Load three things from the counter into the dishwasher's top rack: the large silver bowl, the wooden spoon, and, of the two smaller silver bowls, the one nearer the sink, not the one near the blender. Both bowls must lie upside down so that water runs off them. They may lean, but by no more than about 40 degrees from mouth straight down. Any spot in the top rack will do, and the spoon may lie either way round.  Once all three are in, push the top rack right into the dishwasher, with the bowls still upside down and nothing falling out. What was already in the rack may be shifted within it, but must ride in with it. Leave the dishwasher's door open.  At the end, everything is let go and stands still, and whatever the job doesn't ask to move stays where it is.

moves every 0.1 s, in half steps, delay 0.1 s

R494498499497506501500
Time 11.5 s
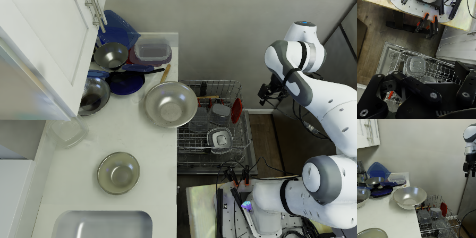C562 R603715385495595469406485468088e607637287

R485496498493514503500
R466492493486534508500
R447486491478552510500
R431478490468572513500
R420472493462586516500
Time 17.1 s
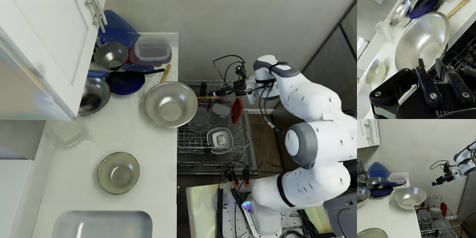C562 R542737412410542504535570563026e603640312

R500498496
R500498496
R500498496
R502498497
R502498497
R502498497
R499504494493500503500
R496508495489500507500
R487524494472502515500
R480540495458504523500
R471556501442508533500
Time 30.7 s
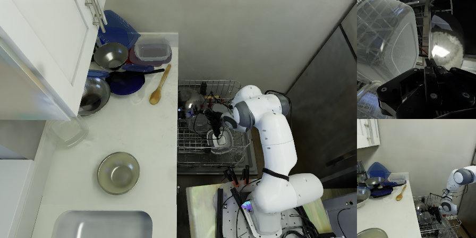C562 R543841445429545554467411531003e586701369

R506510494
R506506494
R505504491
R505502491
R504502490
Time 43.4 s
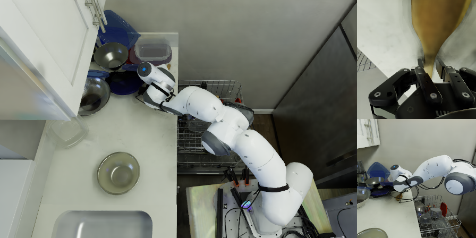C562 R477778457513590541405499531029e548691344

R502496489
R498490480
R493486470
R488478450
R486470435
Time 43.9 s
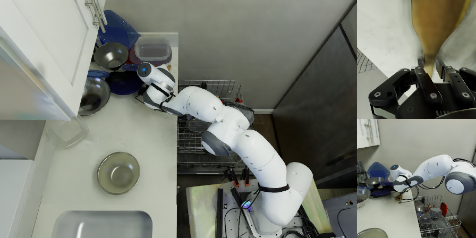C562 R477778454513590541405499532029e548688342

R487460417
R493452404
R500432404
R507414408504496498490
R511404425506496499490
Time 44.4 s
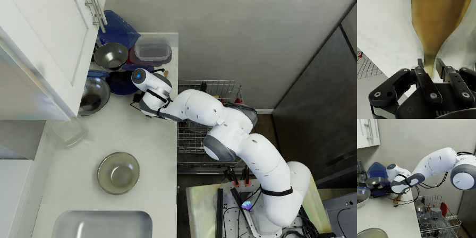C562 R473771438514591539406500533029e549678335

R516400439506496499490
R522418457505498496490
R521436470505498496490
R517460484505498496490
R512478496505498496490
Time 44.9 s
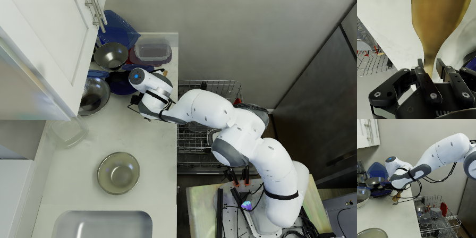C562 R474758429512591539405499532029e553667328

R509488501505500496490
R506490506507500497490
R503488507507498497490
R500484507507498497490
R500486504506498499490
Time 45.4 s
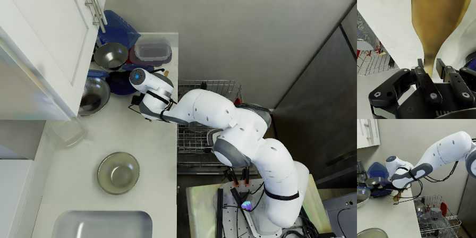C562 R475758429514591540405500532029e554666327

R499488502
R499494502
hold
hold
hold
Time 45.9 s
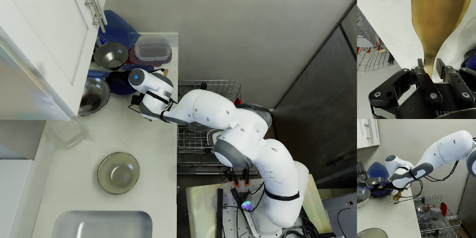C562 R475756429514590541405500532029e554665326

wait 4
R511498497498492499490
R524494491496484500490
R561486477488464500490
R595478464483444501490
R636470447476424501490
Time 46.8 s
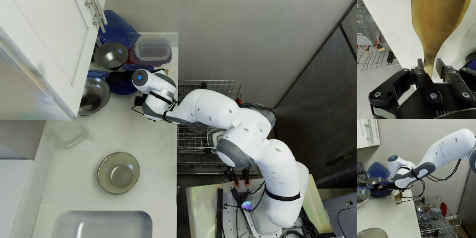C562 R480756428510591541402502520029e560660325

R659464429470412503490
R625468431476432504490
R628472426479432504490
R631482421481426505490
R644498422481422505490
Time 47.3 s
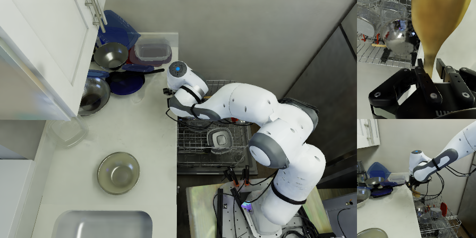C562 R503752421497596529402503479029e579647319

R662506428485422505490
R669518435494426506490
R667528438500432507490
R659540443503436507490
R653548446506438506490
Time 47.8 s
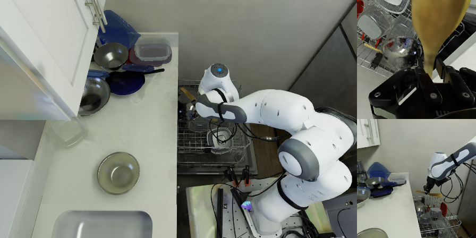C562 R537758407486598515424499435029e596639308

R630564456506434506490
R611576465505432503490
R580600481503428502490
R554618493504424500490
R520642510504426498490
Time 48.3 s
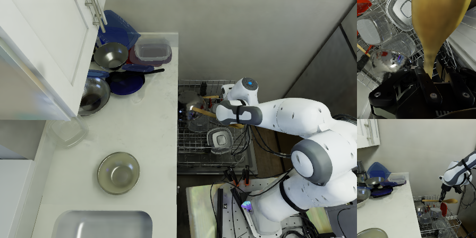C562 R558773397480598507454498411029e601639306

R495664523502428492490
R473678533501438491490
R455684543498448492490
R435684549496464495490
R424682552495476497490
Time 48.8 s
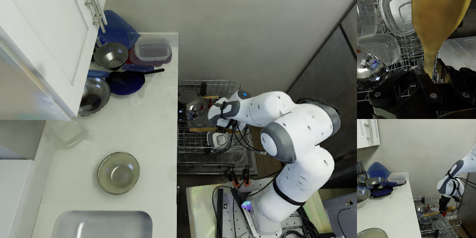C562 R557803392482598496494495400029e584649326

R416676552493488500490
R413670550493494503490
R415662546495498504490
R420658542497500505490
R428648538497500505490
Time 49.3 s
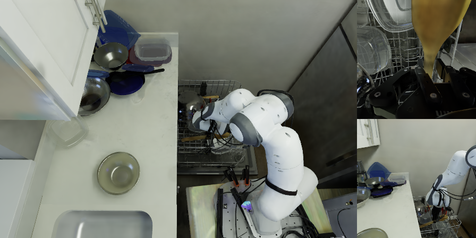C562 R545830393485598489500489401029e569668344

R432642534499502506490
R442626533500502507490
R448614531500504507490
R461598530500504507490
R468586530503504507490
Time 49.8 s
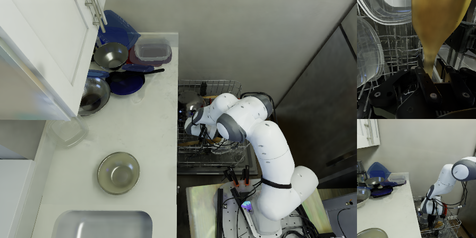C562 R537850393486598486502486401029e563685353

R473572528503506507490
R475564525503504507490
R478552524503504507490
R481542523503504507490
R481532523503504507490
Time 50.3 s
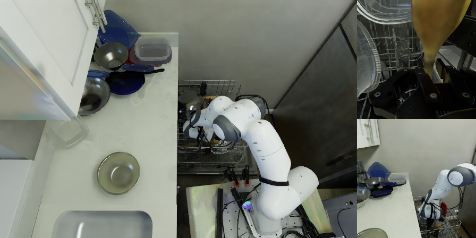C562 R536858393486598486501486401029e561693356

R483524525503504507490
R484520523503504507490
R485518521503504507490
R485518521503504507490
R487518518503502507490
